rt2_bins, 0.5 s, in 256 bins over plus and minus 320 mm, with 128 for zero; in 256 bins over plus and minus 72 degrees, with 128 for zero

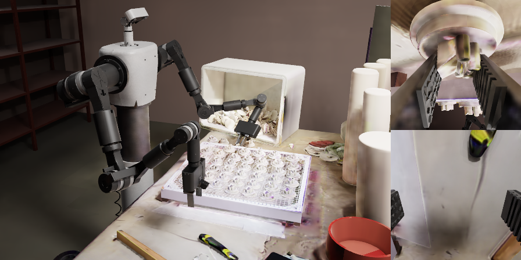R 487 -431 148, 3 -1 -100, 0 -100 1, 80. L 459 411 47, -28 -66 -70, 91 -41 2, 26. Camera 939 -1679 911, -32 88 -34, 94 34 0

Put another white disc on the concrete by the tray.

0 128 128 128 128 128 128 0 133 128 128 128 129 130 255
